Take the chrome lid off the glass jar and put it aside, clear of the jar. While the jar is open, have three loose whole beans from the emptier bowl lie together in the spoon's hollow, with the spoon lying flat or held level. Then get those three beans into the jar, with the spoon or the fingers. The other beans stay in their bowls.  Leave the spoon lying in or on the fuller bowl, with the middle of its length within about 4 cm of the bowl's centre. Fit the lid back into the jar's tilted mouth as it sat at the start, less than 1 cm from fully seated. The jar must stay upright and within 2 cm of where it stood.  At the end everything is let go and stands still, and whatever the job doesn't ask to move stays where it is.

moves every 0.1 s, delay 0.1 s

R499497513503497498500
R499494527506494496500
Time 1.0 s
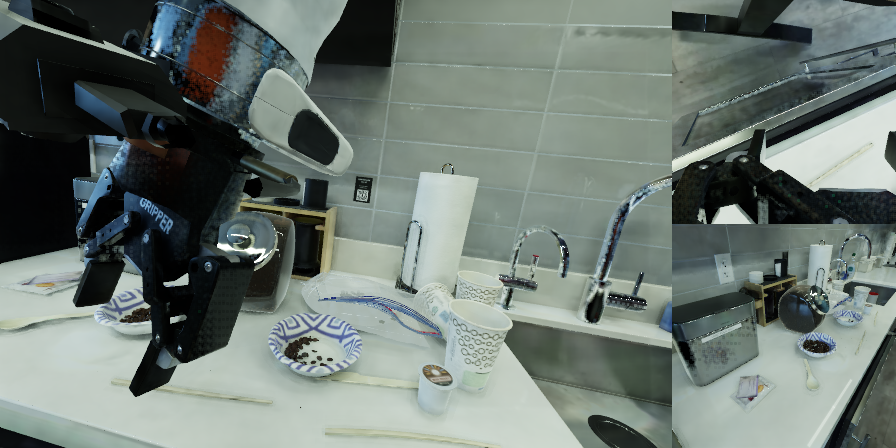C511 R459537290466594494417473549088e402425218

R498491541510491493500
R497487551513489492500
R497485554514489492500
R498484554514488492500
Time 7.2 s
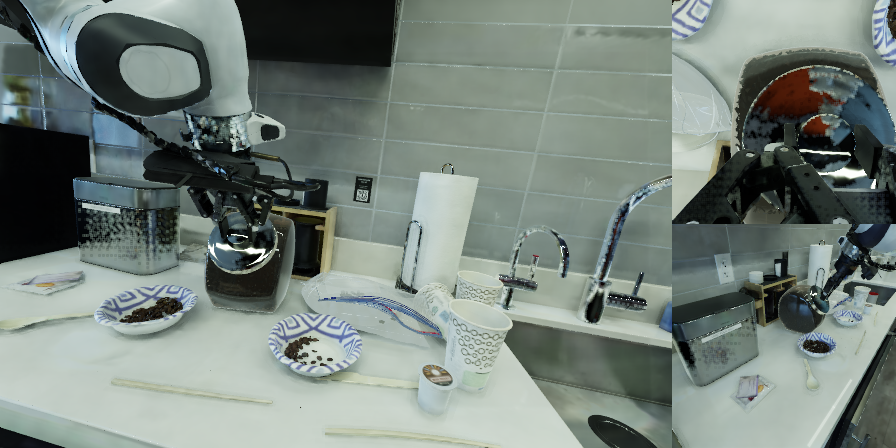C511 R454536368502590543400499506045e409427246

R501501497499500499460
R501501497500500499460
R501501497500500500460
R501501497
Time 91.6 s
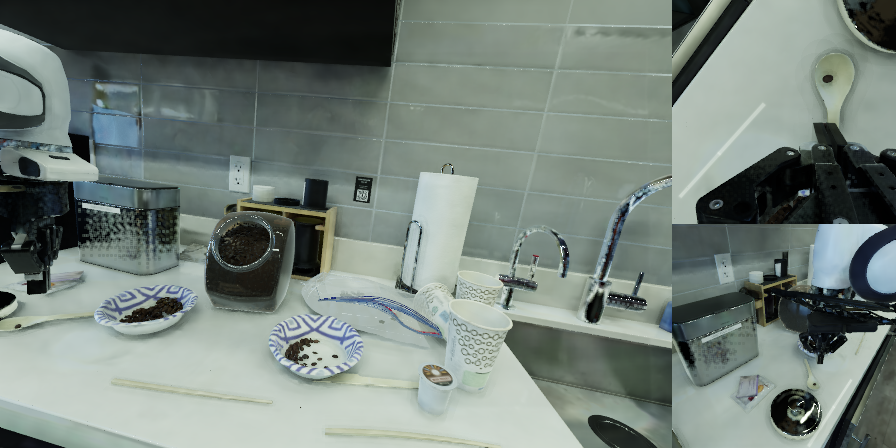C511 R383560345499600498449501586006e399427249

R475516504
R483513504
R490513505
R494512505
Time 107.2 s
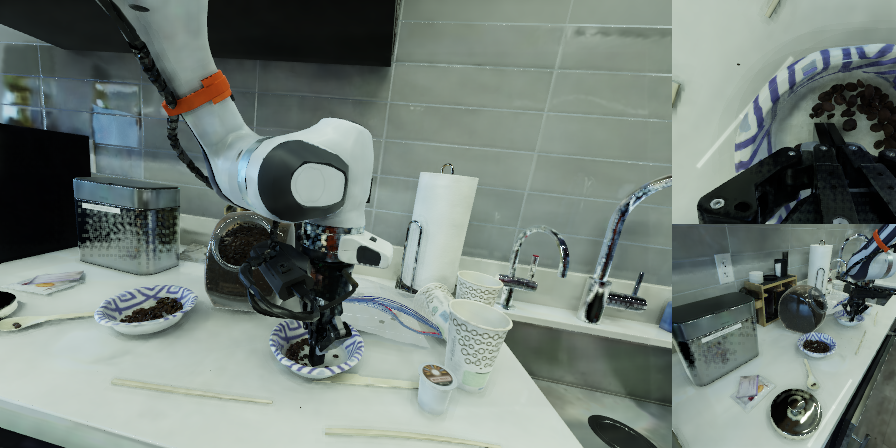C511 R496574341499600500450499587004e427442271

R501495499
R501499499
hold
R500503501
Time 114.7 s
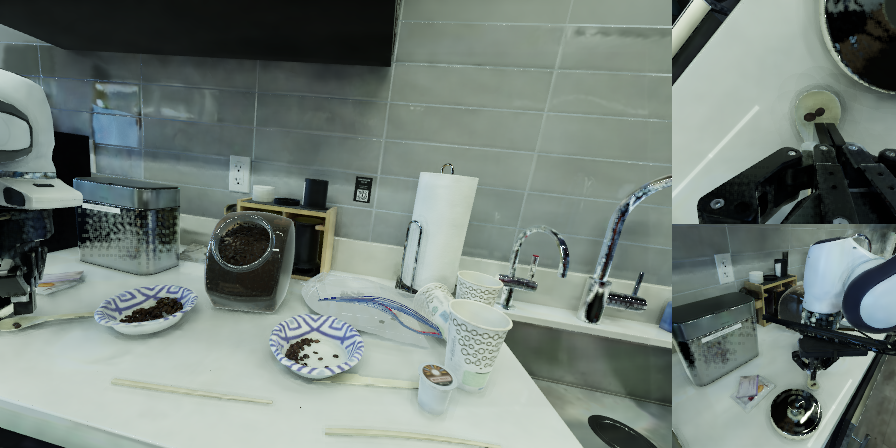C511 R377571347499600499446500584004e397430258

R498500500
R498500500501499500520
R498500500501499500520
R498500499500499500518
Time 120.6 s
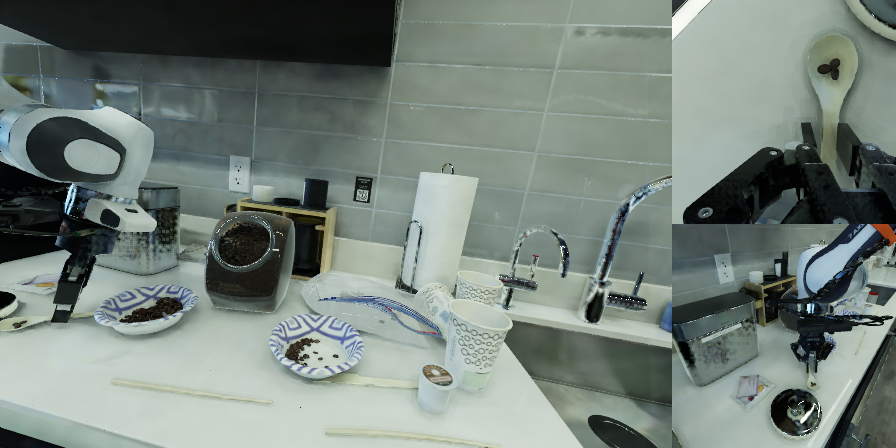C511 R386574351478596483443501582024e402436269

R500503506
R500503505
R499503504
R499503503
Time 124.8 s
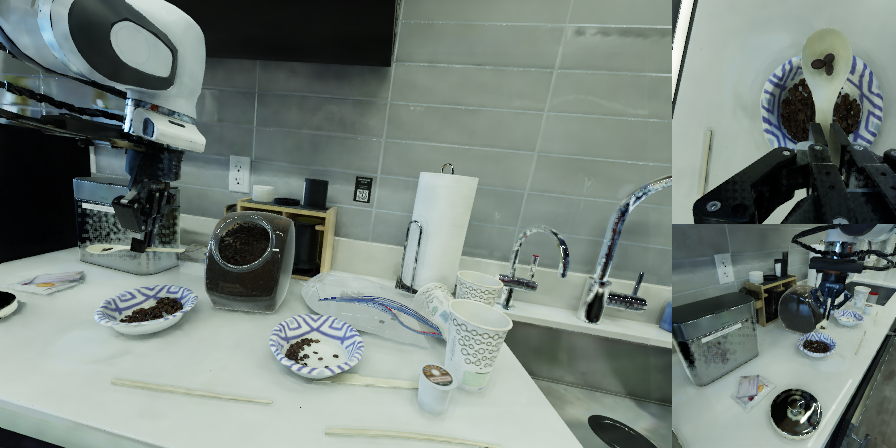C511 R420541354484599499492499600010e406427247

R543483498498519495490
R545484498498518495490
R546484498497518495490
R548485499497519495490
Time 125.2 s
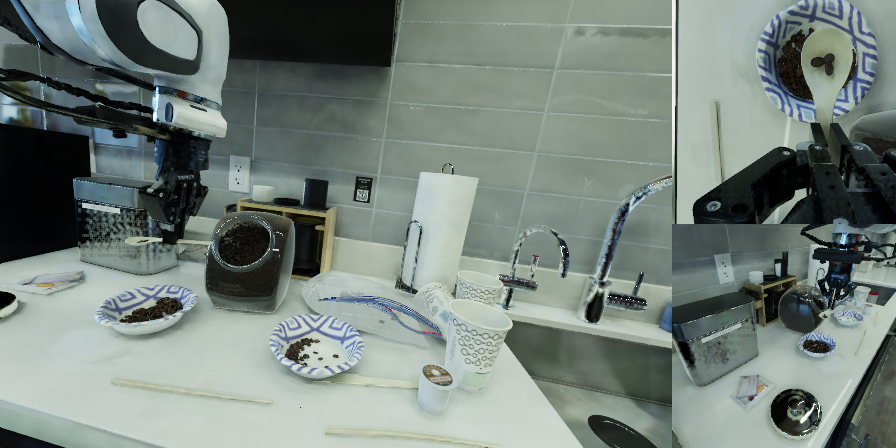C511 R433536354489599502510499600010e407427246

R549486500497519496490
R550489501497519496490
R538494502497514497490
R539496503496514496490
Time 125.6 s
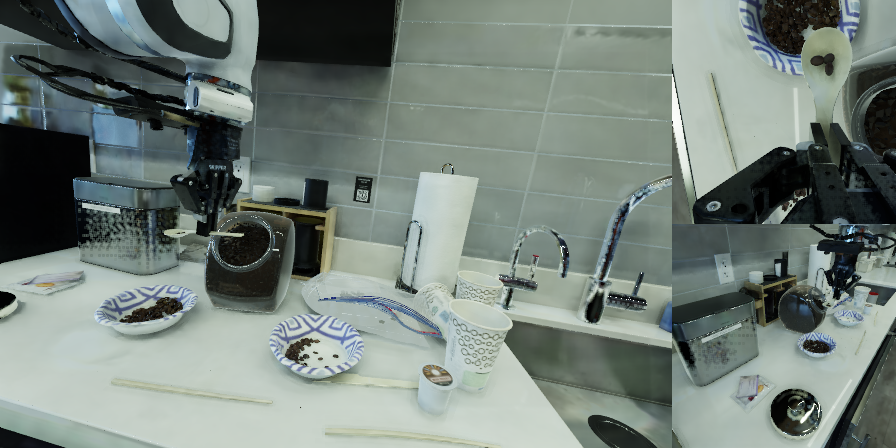C511 R447531354492600504526499596010e409427246

R541496504496516496490
R545495504496517496490
R537496503496514496490
R532501507496513497490
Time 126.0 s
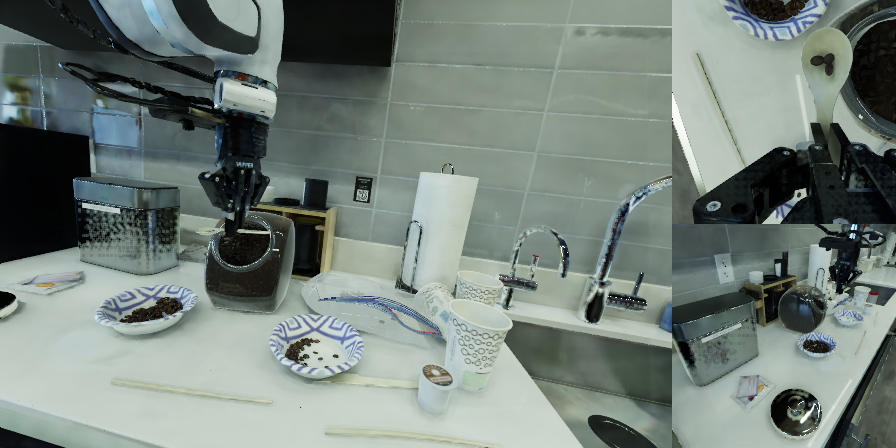C511 R458529354495600503539499592010e411428249

R526505511496512497490
R523508514496511497490
R519508512496509497490
R514510511497507498490
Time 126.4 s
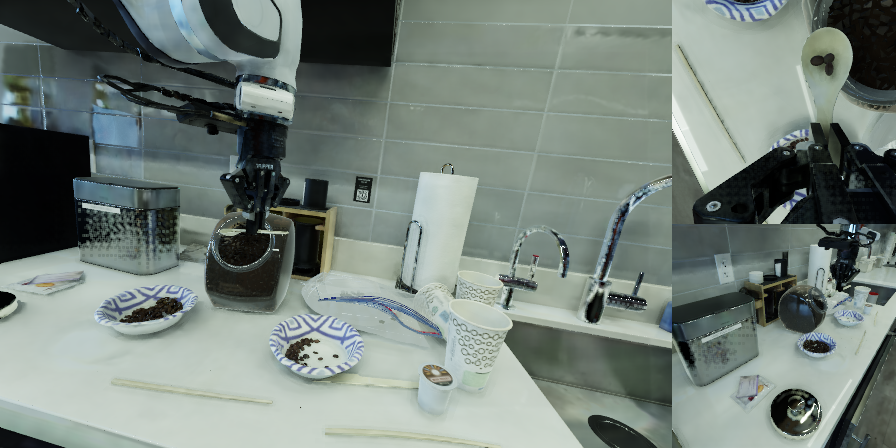C511 R465530357497600502548499588010e413429253

R510509510497505498490
R507509509497504498490
R506508509498504498490
R505508509498504498490
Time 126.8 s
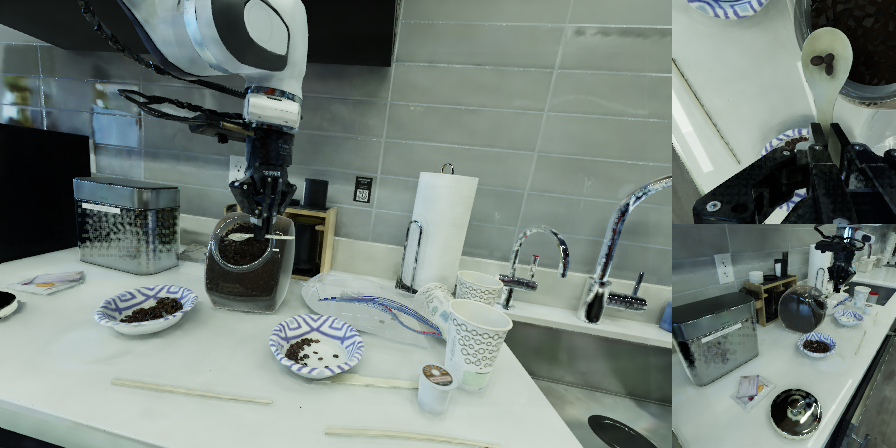C511 R467532360498600501551500586010e414431257

R504508510498504498490
R504508511498503498490
R503506509499503498490
R502504507499502498490
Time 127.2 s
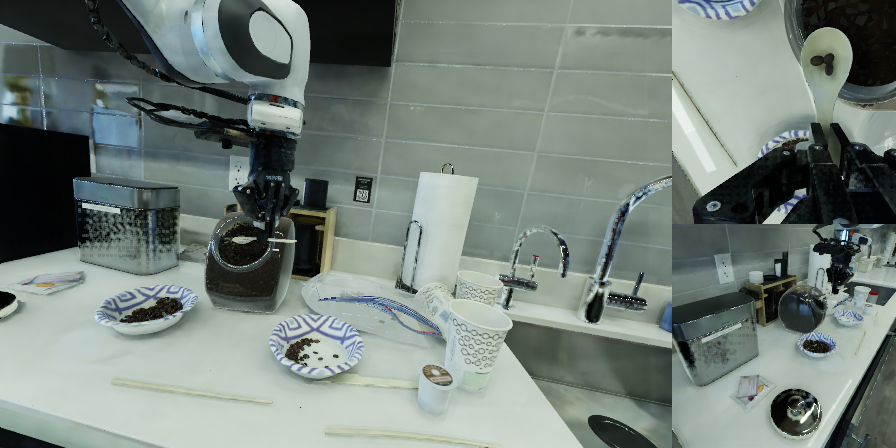C511 R468534361498600501552501585010e415432259

R501503505499502498490
R501501505
R500501504
R500502504
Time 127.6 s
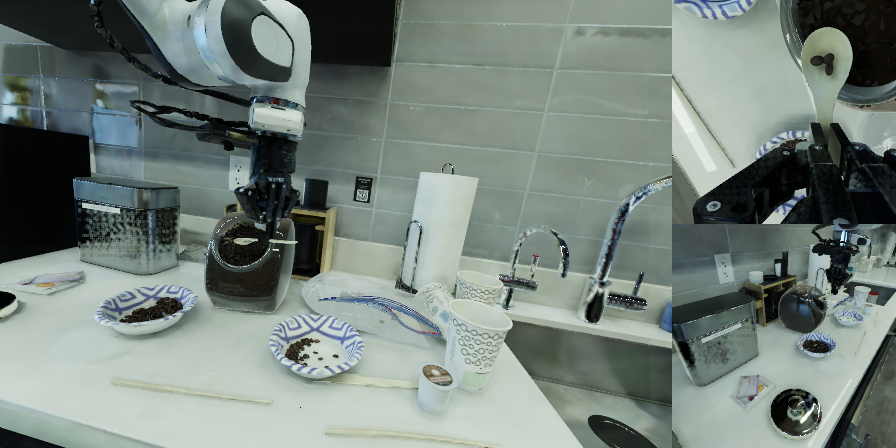C511 R468534362498600500553501585010e415432260

R500502503
R501502502
R502501501
R503500500
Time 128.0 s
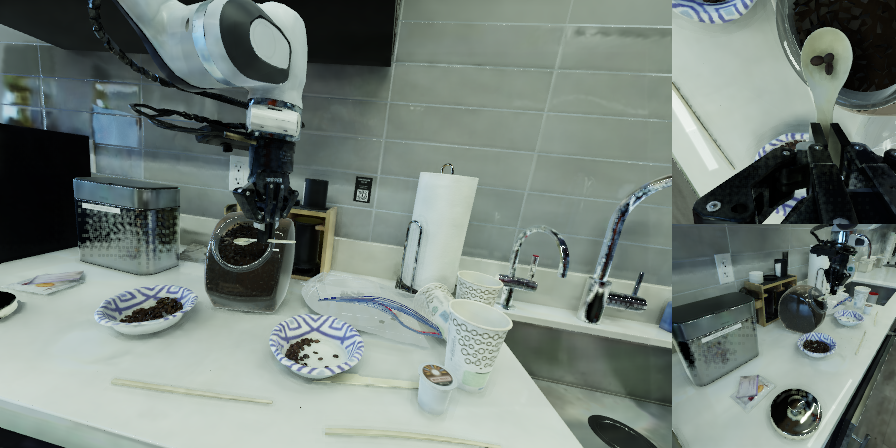C511 R467535363499600500554501584010e415433261

R503500500
hold
hold
hold
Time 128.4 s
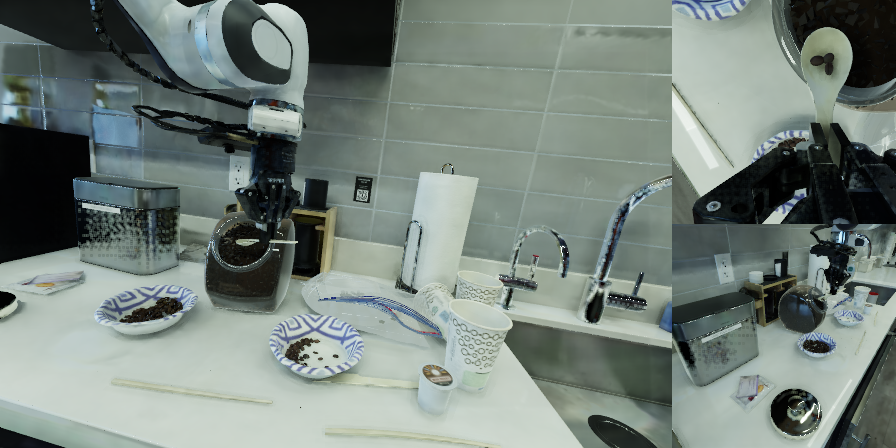C511 R468535363500600499554501584010e415433261

hold
R498496501497500495490
R497491501493500489490
R495488503490500485490
R492485503488500483490
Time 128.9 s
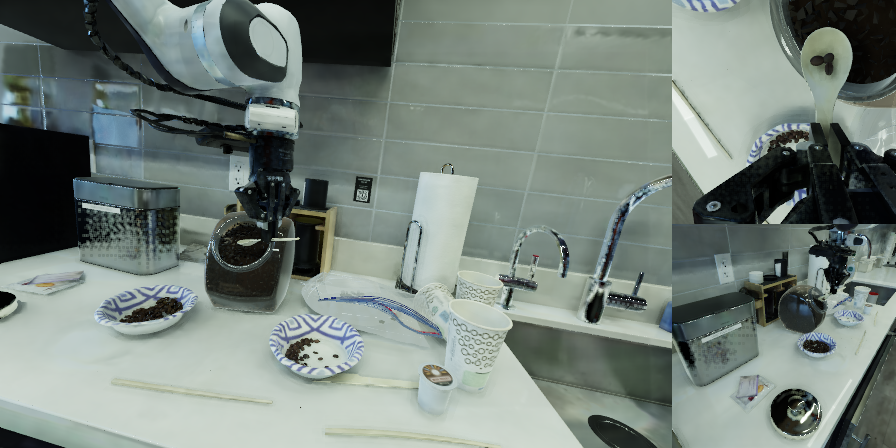C511 R469533363506600496554500584010e414433262

R492485504487501482490
R494486503487501482490
R495487504487501482490
R496488504487501482490
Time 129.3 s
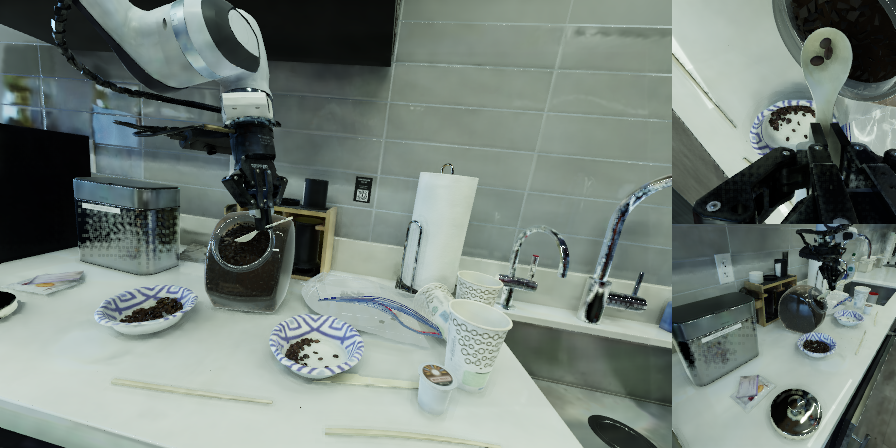C511 R466529364525595485553499585010e411434264

R495489505487501482490
R494489506487501482490
R493490506487501482490
R492490507487501482490
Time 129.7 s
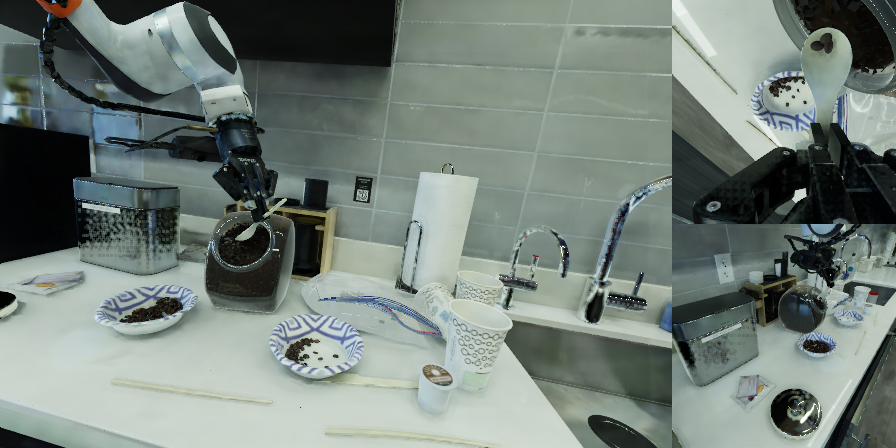C511 R464525366543586474553499585010e408437270

R492491507487501482490
R492491507487501482490
R492492507487501482490
R491493507487502482490
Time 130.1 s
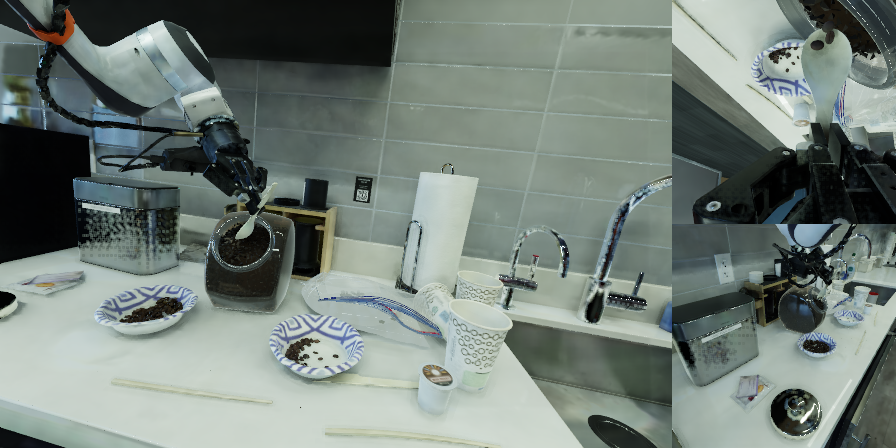C511 R462522367559572464553499585010e404441277

R491494507486502482490
R491494508486502482490
R491495508486501482490
R492496509487501482490
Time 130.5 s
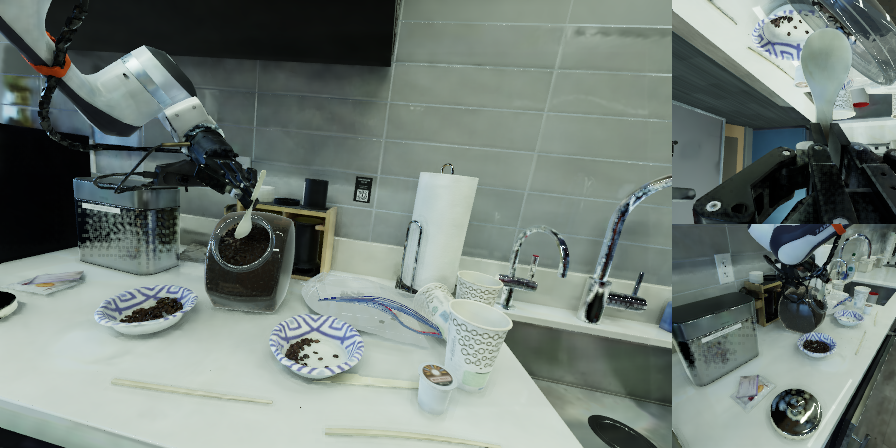C511 R458519369572554456553499585010e399448286

R492497508487501484490
R493497507488502485490
R494498505490502488490
R495498505490502489490
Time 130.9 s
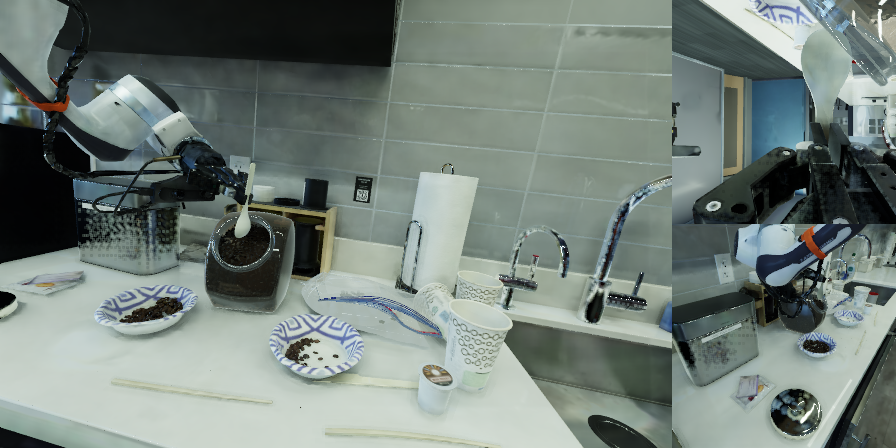C511 R455518371580535451553499585010e394457293

R495497504490502489490
R495497504490502489490
R497499503492501493490
R499501502493501497490
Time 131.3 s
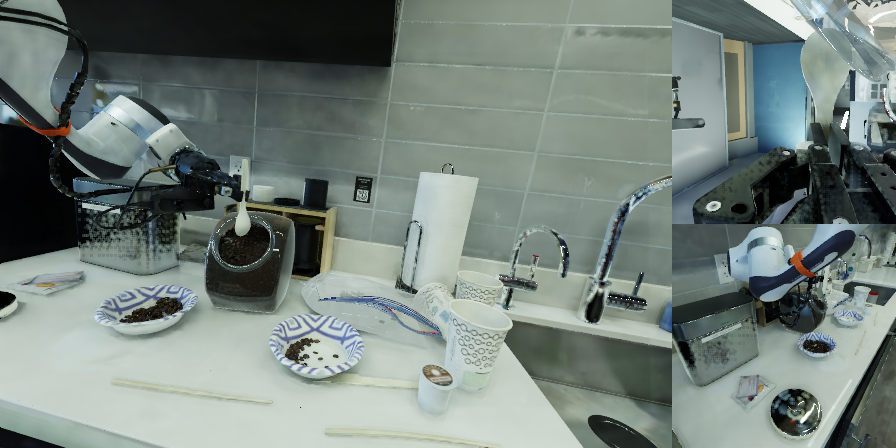C511 R453517373583521449553497585010e390463297

R502501500495501501490
R503499498496502502490
R504499497496502503490
R503499497496502503490
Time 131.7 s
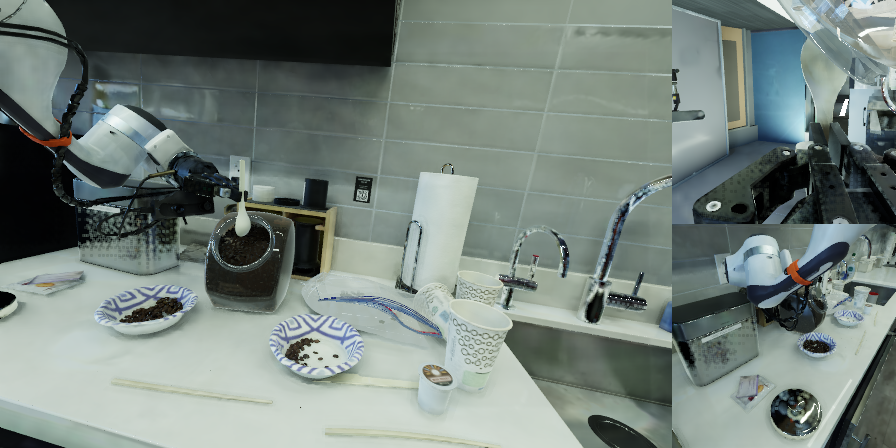C511 R453517374584517448553496585010e389466299

R503502497496501503490
R502504498497501503490
R502504498498501502490
R501503499
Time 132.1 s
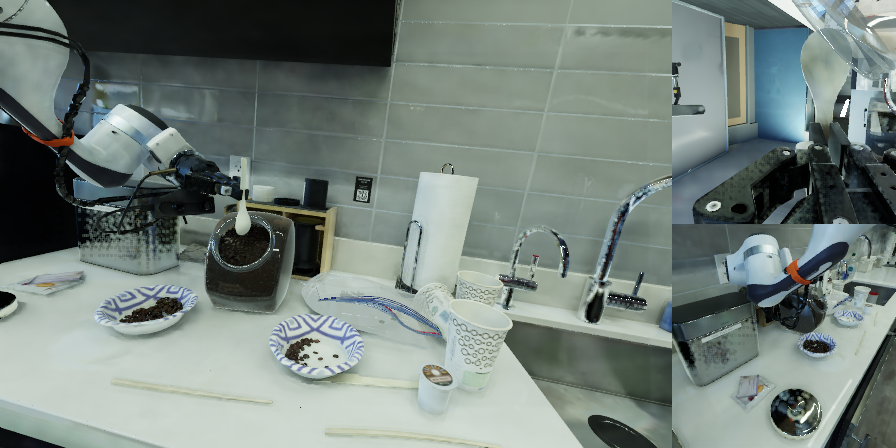C511 R453516373583516447553500585010e389467299

R500502499
R499502500
R498501500
R498502499
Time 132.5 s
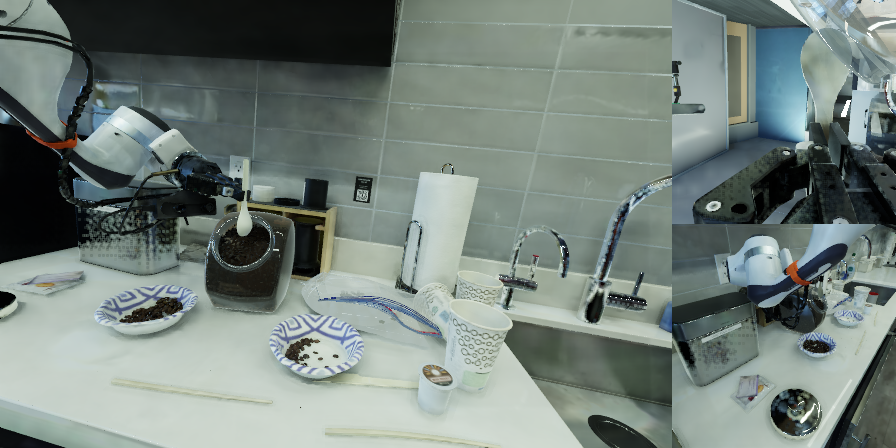C511 R454516373583516447554501584010e389467299

R498502499
R498502499
R499502499
hold
hold
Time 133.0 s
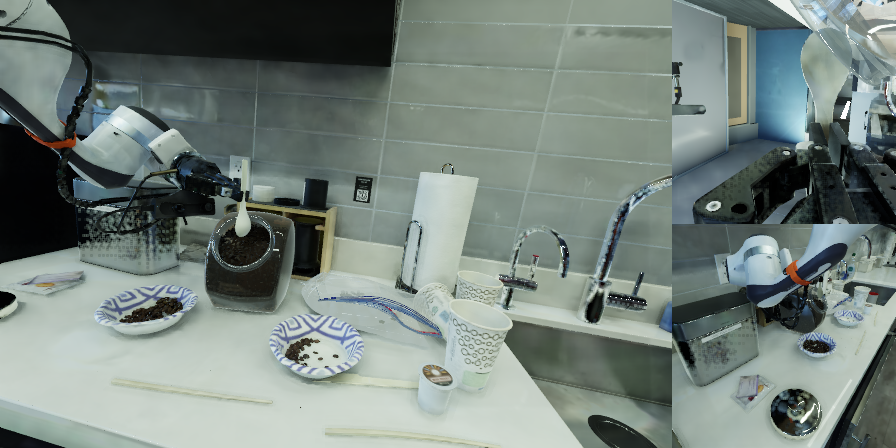C511 R453517373583517447554501584010e389466299

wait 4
R499487494502496503490
R499474487504492506490
R494467479506486511490
R490463472508480516490
R485470466508476518490
R480479461507474519490
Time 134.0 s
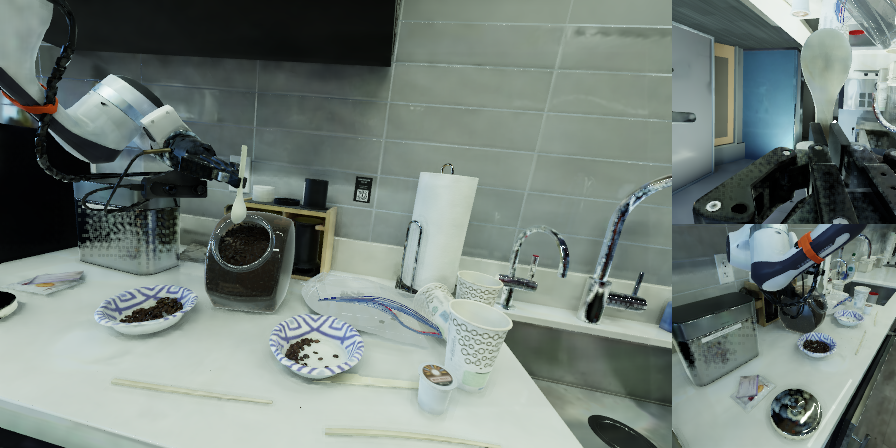C511 R452509371585528455547501588010e391454290

R477497459506473518490
R475511460505473518490
R477522465502474519490
R480527470500474519490
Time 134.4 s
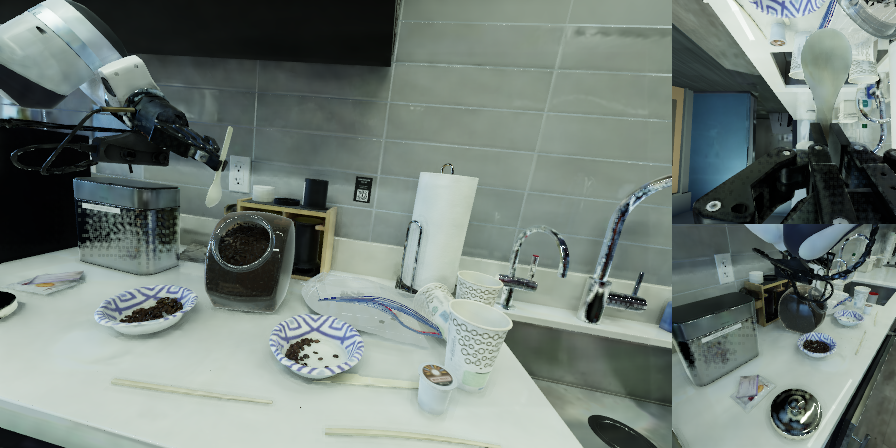C511 R444504365585546477526500596010e395436268

R483530475498475520490
R484532479497475521490
R483534481497475521490
R484536483496476522490
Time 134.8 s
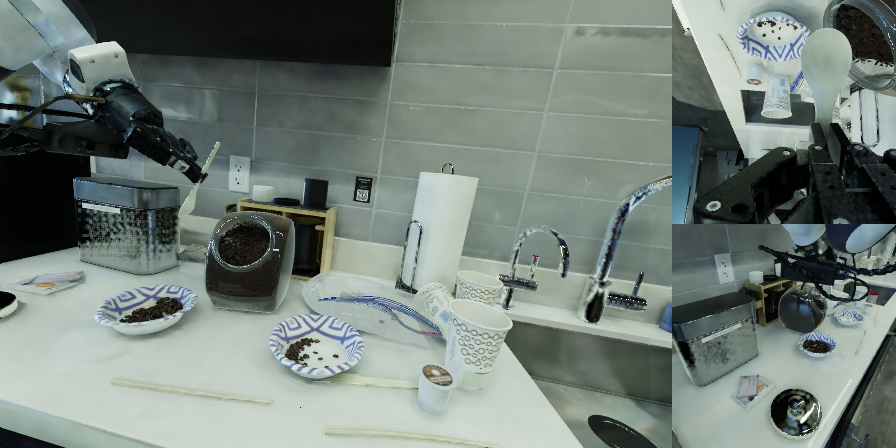C511 R438511361579561495504503600010e399428253

R484538484496476522490
R484540485496476521490
R484540487497476521490
R484541488497476521490
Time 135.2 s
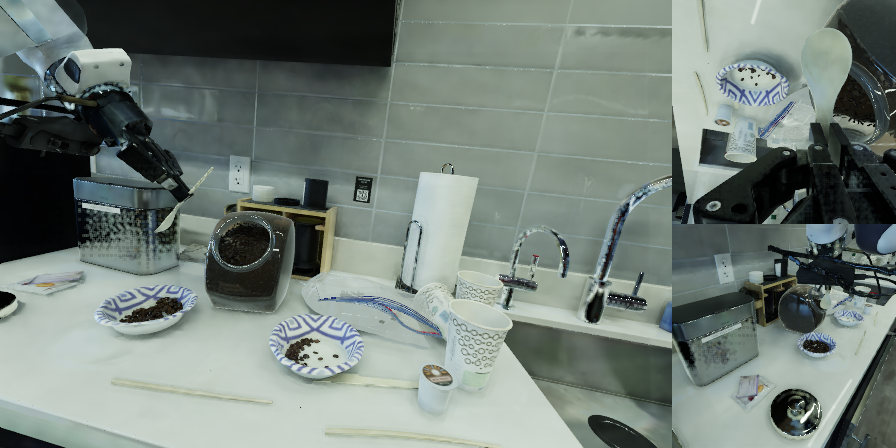C511 R433520360565576508482504598010e402426243

R484541489496476521490
R485540490496476521490
R486541492493476520490
R486541494491476518490
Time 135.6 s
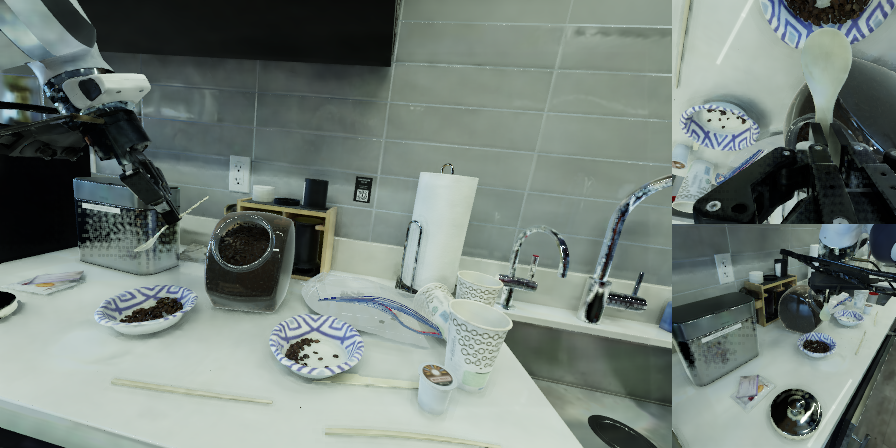C511 R429530359546587517461503592010e405426239

R488542497489477517490
R488544502489477516490
R490545506488476515490
R492546509489476514490
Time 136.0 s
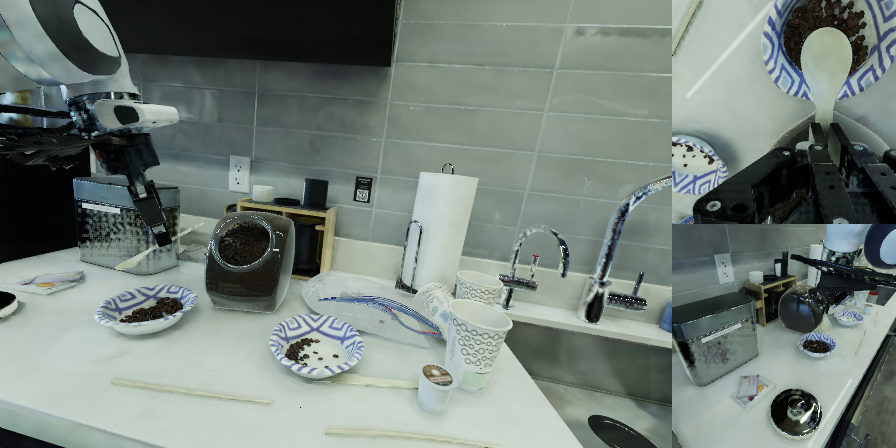C511 R425540358526596514442503582010e405426242

R493544512489476514490
R495543515489477514490
R498542514490479511490
R501539511491483509490
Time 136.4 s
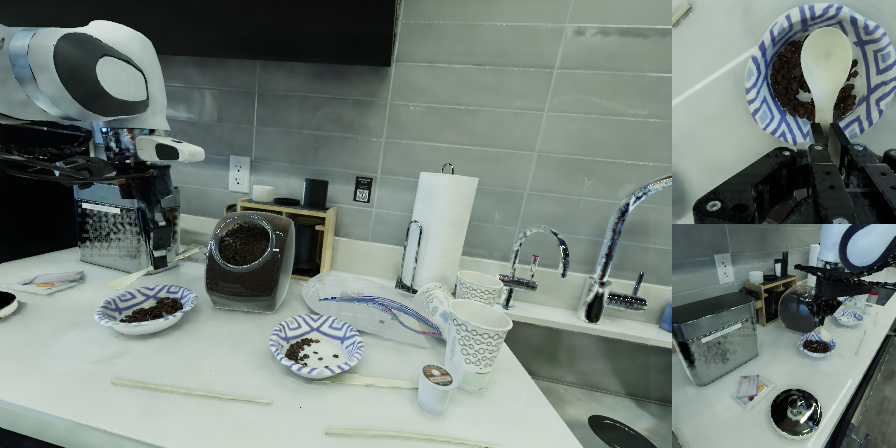C511 R422552361507599507426500567010e404429253

R504534507492486506490
R504528503494490504490
R504522501495493502490
R503518498496496501490
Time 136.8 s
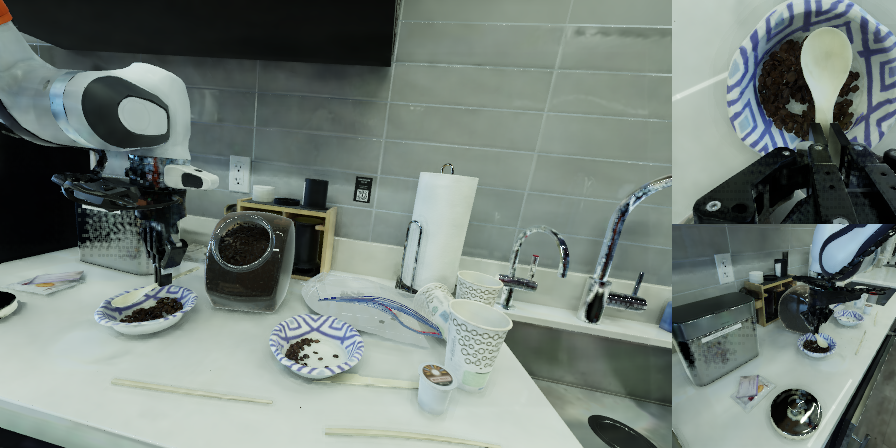C511 R422561364500600502418499557010e402432263

R502516497497497501490
R502514496498497501490
R503511496498498501490
R504511497
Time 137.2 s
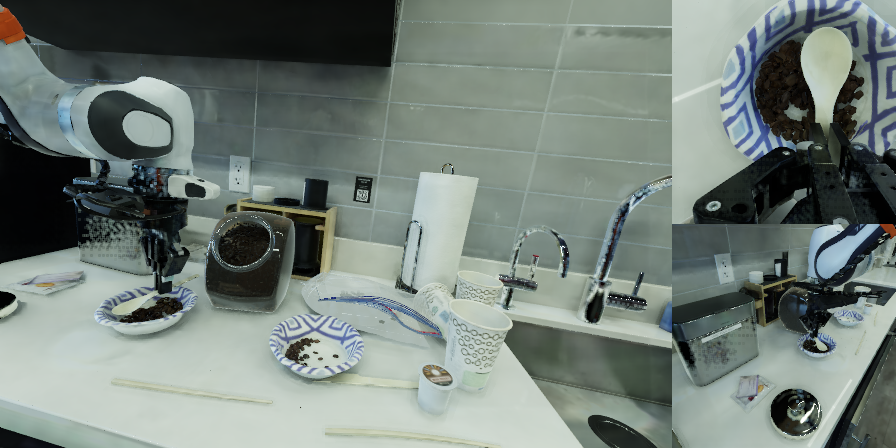C511 R421564364499600500417500555010e402434266

R504512497499498500490
R504512497
R504510497
R504508498
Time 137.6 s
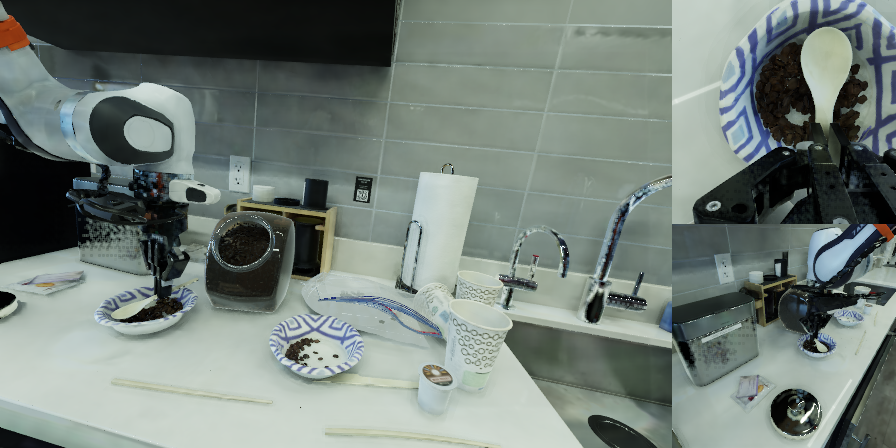C511 R421566363499600498416500555010e402435267

R504506499500498500514
R504505499500498500512
R504505499500499500512
R503504499
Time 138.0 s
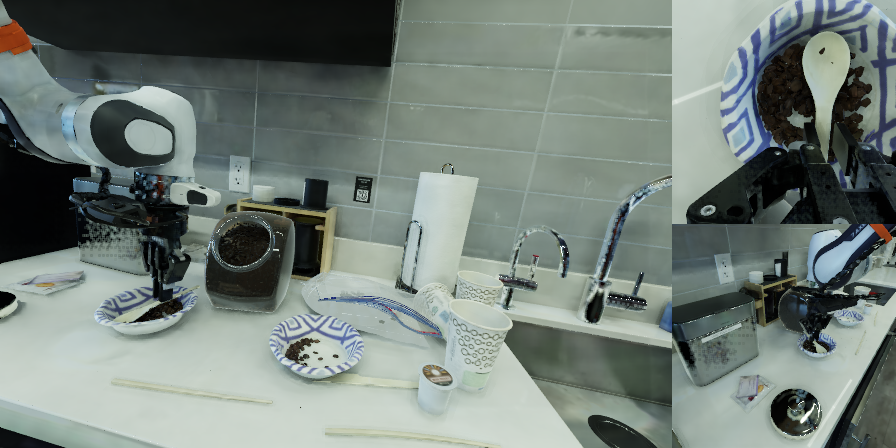C511 R422567363499600498416500554021e402435268

R502502500
hold
hold
hold
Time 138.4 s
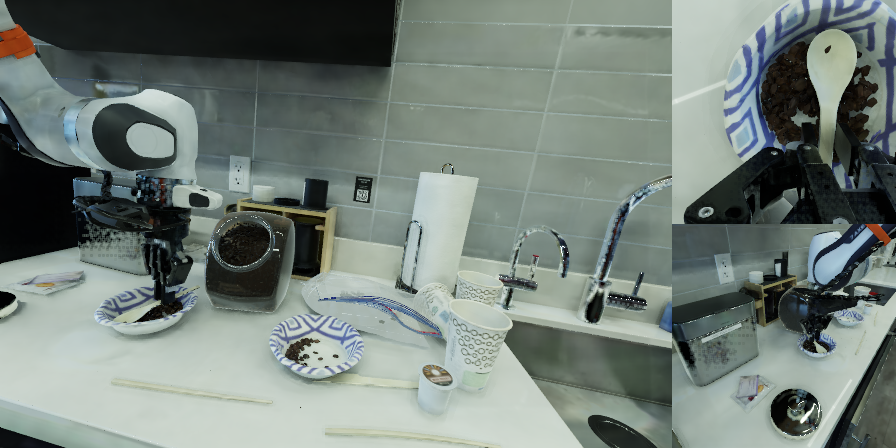C511 R422568363499600498415500553023e402435269

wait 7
R499487499
R499474499500499501500
R491461498498497501500
R482451494495495501500
R469459490492491501513
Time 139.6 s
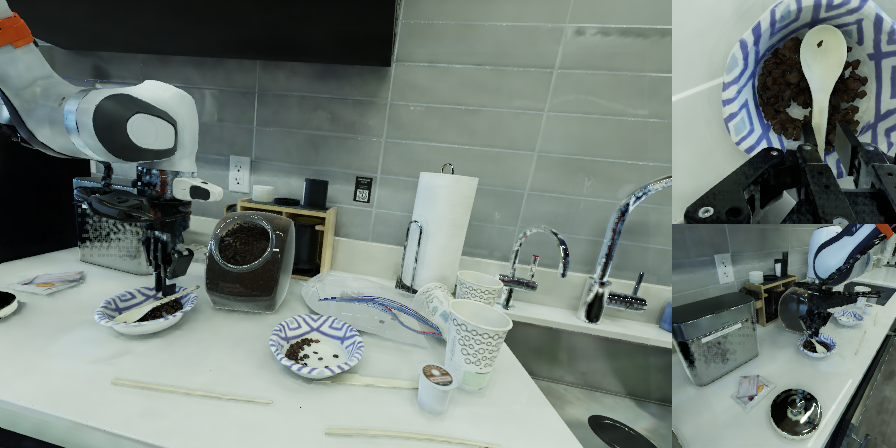C511 R421563364498600499415499553023e402434267

R459472488490489501513
R454485487488487500511
R468494489490490499500
R469498490490490499510
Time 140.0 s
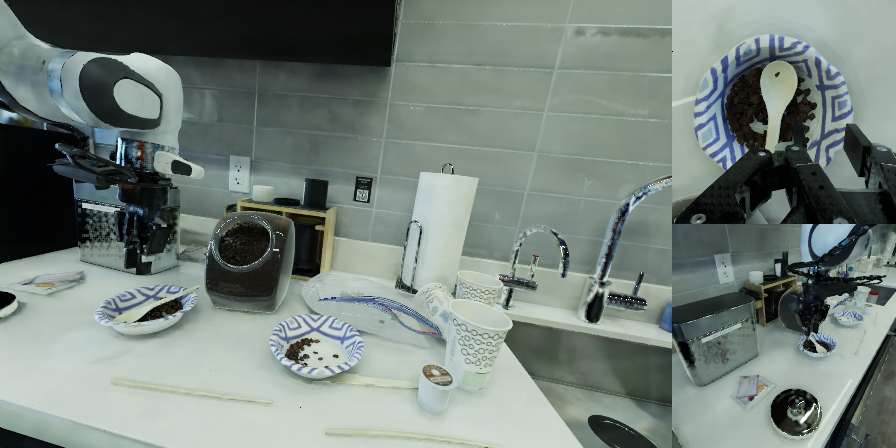C511 R408555362494599492411498545036e401432263

R470499491489489498510
R464500491488488499509
R472500494490490498500
R469500495490490498510
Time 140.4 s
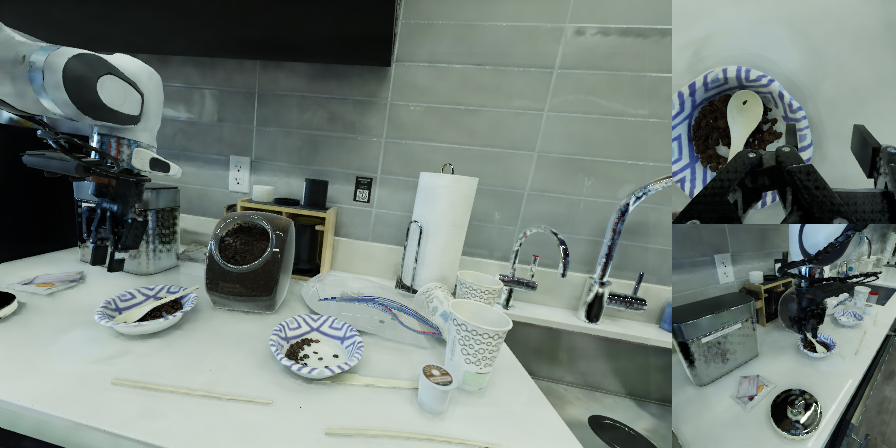C511 R397554360493598484407500536046e398433264

R467500494490489499510
R462499493489488499508
R470499495491491499500
R468499495490491499510
